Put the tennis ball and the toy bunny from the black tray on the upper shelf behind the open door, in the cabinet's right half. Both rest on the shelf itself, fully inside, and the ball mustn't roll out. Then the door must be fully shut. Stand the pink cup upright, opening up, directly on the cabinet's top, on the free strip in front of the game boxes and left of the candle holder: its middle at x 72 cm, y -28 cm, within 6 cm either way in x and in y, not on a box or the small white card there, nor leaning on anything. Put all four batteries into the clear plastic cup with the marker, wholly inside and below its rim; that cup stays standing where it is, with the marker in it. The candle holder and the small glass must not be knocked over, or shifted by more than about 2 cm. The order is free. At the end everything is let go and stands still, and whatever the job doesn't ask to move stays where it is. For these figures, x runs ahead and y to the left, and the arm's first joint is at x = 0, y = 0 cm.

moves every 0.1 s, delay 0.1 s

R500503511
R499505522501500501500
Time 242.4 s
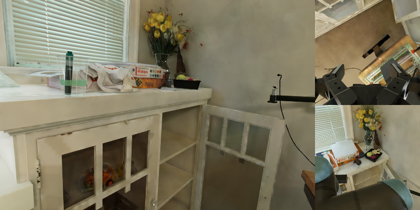C511 R564448353501600500592499540085

R498510540502500501500
R498513555503501501500
R498518574505501502500
R498523589505501502500
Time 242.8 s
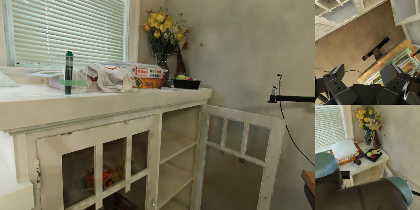C511 R563450363500600502592500540085

R498525600506501502500
R498527606506501502500
R498528610507501502500
R498528612507501503500
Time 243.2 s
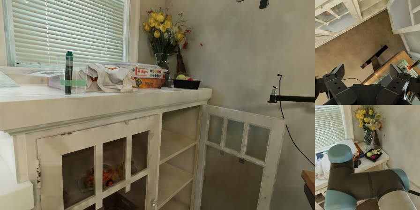C511 R562455383498600506592499539085

R498528612507502503500
R498528613507502503500
R498528613507502503500
R497528613507501503500
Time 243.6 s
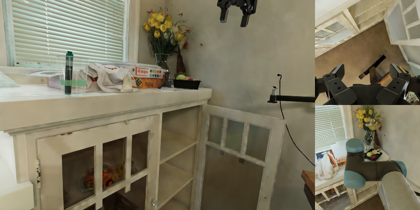C511 R562461410496599512593499538085

R497528613506501503500
R497528612506501503500
R497529612506501503500
R497529612506501503500
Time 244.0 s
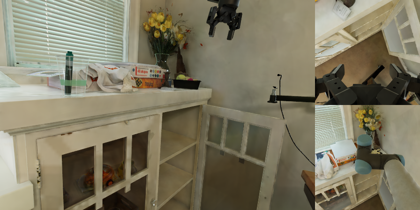C511 R561468441493598519593500537085

R497529612507501503500
R497529612507501503500
R497529611507502503500
R497529610506502502500
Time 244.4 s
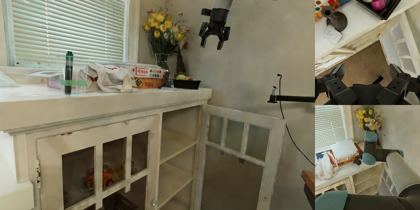C511 R560475467491597524593500536085

R497527602506501502500
R498525595505501502500
R498521578504501502500
R499518562503501502500
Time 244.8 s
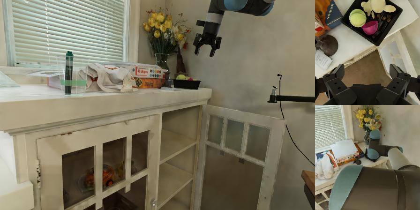C511 R559480492490595529594500535085

R499515549503501501500
R499513541
R500510529
R500508519
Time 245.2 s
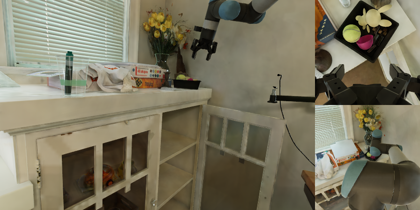C511 R559483503489594532594500534085

R501506510
R501505505
R501504501
R501503499
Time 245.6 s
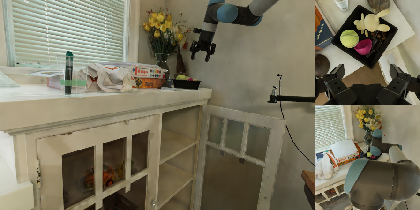C511 R559484506489594532594499534085

R501501498
R500500498
R500500498
R500500498
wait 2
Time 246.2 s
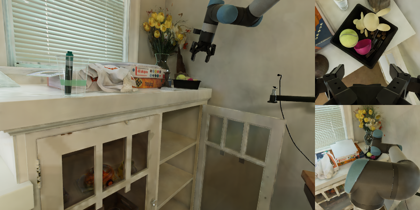C511 R559485506489594532594499534085

R500498499
R500497500
R500496500
R499497501
R499497501
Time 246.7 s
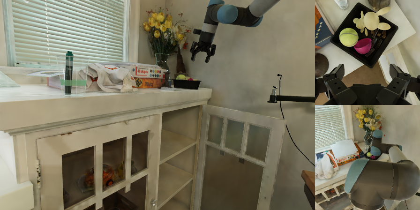C511 R559485506489594532594499534085

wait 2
R495503504500498503500
R490508508499496505500
R480518517498493510500
R472529524496490514500
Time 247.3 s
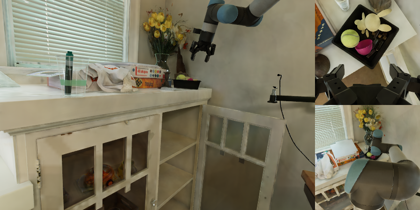C511 R557485507486594532593502536085

R465536530495488517500
R462541533494487518500
R464540531494487517500
R468538528495488516500
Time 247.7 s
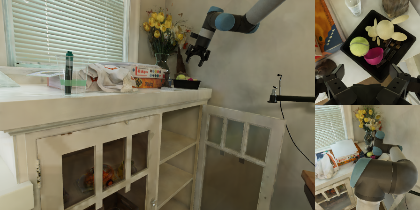C511 R549492514470592526588516545085

R475531522496491512500
R481526516497493510500
R488519510497496506500
R493515506498497504500
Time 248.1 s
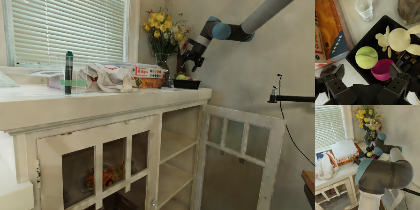C511 R543497519459589521582526550085

R497511503498499502500
R499510502
R501508501
R501508500
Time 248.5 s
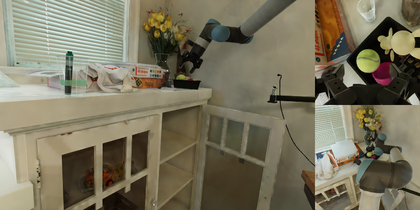C511 R542498520458588520581527551085

R501507500
R501506500
R501503500
hold
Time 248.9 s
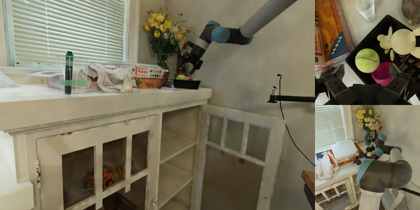C511 R542500520458588519582528551085

hold
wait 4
R496505501499500499500
R492512503497501498500
R488521504495501497500
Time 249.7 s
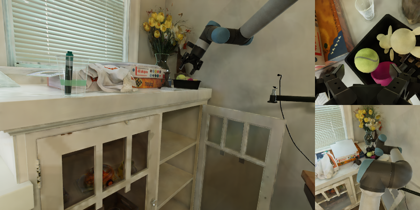C511 R542501520458589519582528550085

R484530506494502496500
R483532505494501496500
R484532505496501497500
R486528504497501498500
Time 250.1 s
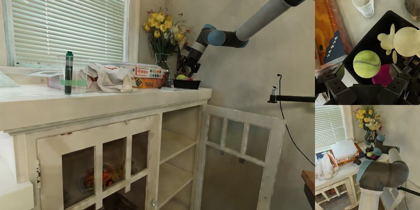C511 R539506522460590516583528548085

R489524503
R492517502
R495511501
R496507500
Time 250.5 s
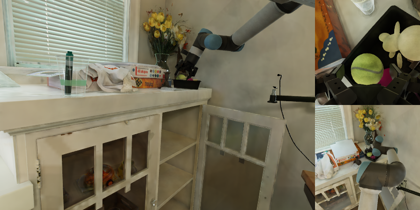C511 R537512523461591515584528547085

R497504500
R498503499500500500460
R498502499500500500460
R499502499500500500460
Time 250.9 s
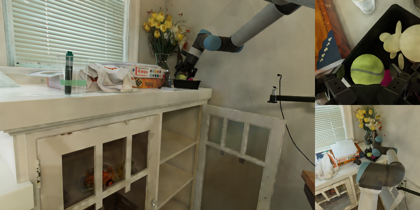C511 R536512523461591514584528547085

hold
R500501500500500500460
R501501500500500500460
R501501499500500500460
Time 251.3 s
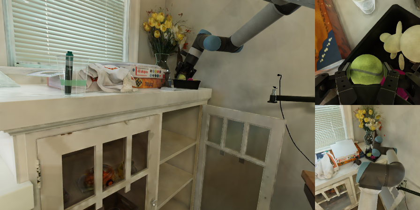C511 R536513523461591515584528547058

R501501499500500500460
R501501499500500500460
R501500499
hold
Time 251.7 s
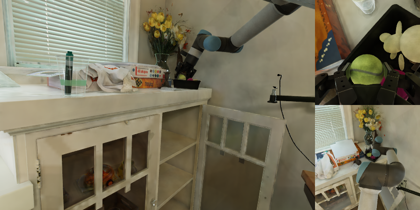C511 R536513523461591515584528547059

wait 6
R500491499
R499482499
R498463499
R497444499
R502436489503500499490
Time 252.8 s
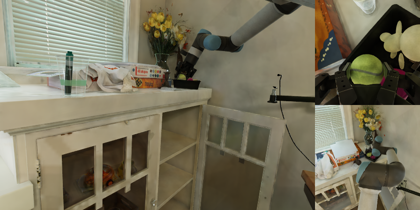C511 R536510522462591514584528547058

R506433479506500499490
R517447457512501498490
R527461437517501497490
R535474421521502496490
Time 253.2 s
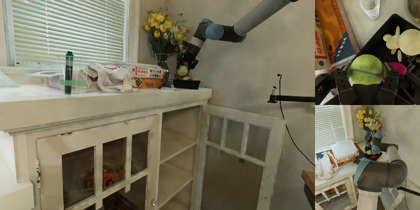C511 R537498518463591518584525548058

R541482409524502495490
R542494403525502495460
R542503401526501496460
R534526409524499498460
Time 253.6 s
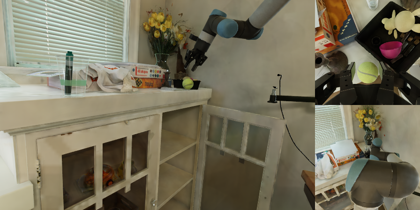C511 R547496495467587536586511550038

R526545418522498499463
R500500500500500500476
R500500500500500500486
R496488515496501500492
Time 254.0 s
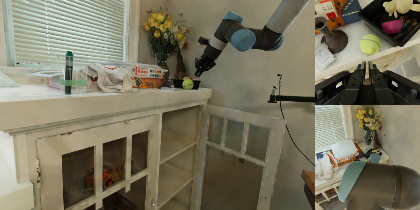C511 R552503480468582547585504552003

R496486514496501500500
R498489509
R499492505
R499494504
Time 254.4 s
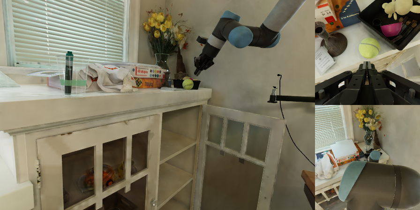C511 R551501483468584544586506551001

R500494503
R500495502
R500496501
R500498500
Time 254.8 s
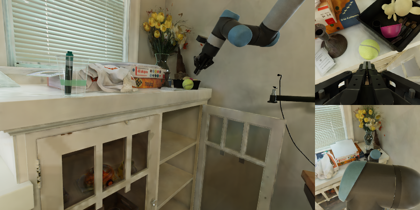C511 R551500484468584544586506551001

hold
hold
hold
hold
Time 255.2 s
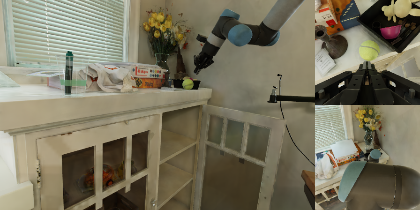C511 R551500484468583545586506551001

hold
R498507505501502501540
R495512510502504502540
R492520517503506503540
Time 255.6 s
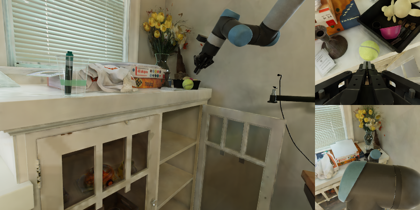C511 R551500484468583546586506550001

R489526523504508504540
R489526522503508503540
R489523520503507503540
R492518514502505502540
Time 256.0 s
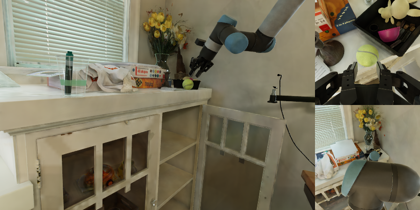C511 R549505489468580550589507545041

R494512509501503501540
R496509505500502501539
R497506502500501500527
R498505501500501500513
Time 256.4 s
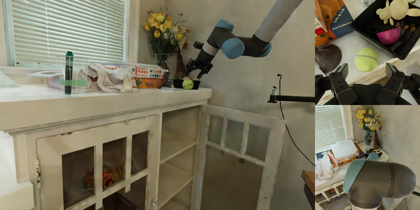C511 R548507491469579552590508543080

R498504500500500500505
R499504500
R499503500
hold
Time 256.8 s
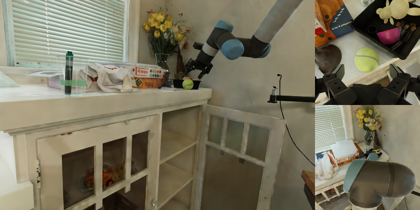C511 R548508491469579552590507542085

hold
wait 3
R498505504
R495511509
R492518514
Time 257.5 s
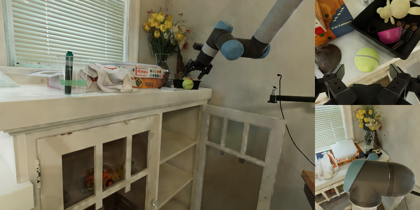C511 R547509492469579552590508543085

R490523518
R490524518
R490524517
R492521514
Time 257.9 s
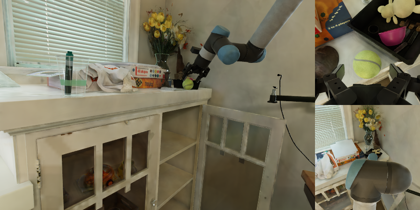C511 R545514496468579552590508543085

R493518512
R495513508
R497508505
R499505503
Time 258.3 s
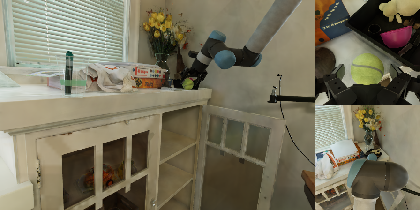C511 R543518498468579552590508543085

R500503502
R500501501500501500460
R500500500500501500460
R500499500500501500460
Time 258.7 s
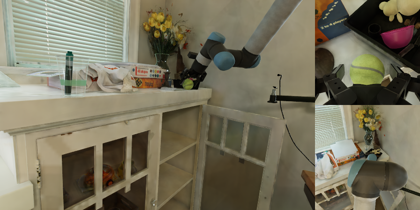C511 R543519499469579552590508543085

hold
R501499500500500500460
R501499500500500500460
R500499500500500500460
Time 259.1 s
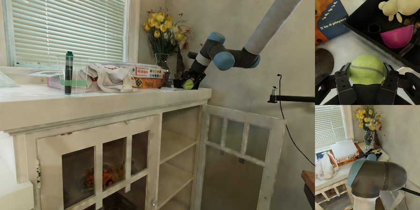C511 R543519499469579552590508542058

R500499500500500500460
R500499500500500500460
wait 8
R501490498
R502482497
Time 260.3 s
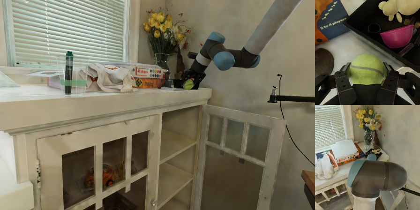C511 R543518499469579552590508542058

R506470487501499499490
R510460478
R520466457503496498490
R528475438505493497490
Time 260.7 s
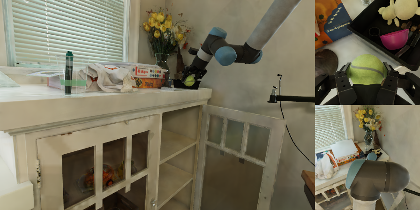C511 R544511495469579553590507543058

R529501430507491497490
R527525427509489498490
R516555438509489500490
R507577450509490502490
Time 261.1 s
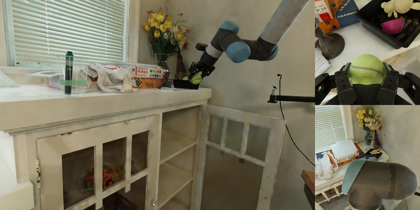C511 R551512479467577555587502550058

R498594462508490503490
R492606470507491504490
R489612474506491504490
R488616476506491504490
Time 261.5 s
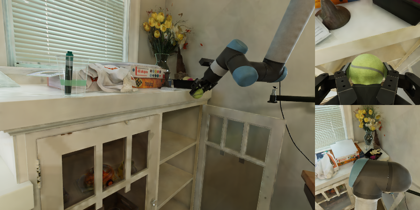C511 R550534471460572557582501557058

R487617477506491504490
R486618478506491505490
R482617481506492505490
R479616485506492505490
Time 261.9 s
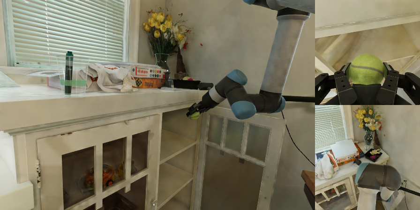C511 R547561467454567558578500562058

R469609497505493504490
R460603509505493504490
R450588525503494503490
R441576538502496502490
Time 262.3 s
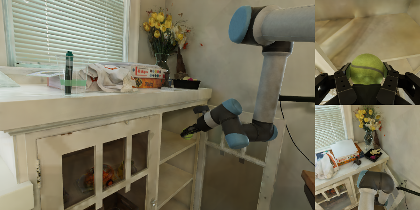C511 R540583467449563558575500566058

R436561548501497501490
R432551555
R432543558
R434538558
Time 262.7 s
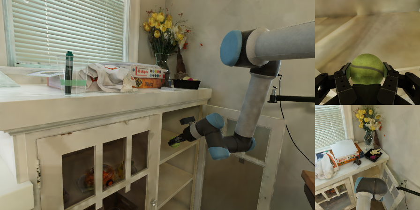C511 R524599481446561557573500569058

R441534552
R449532545
R461529534
R470528525
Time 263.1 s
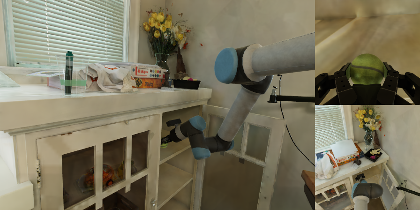C511 R510606494446561557573500569058

R479525517
R485523511
R491518505
R495514501
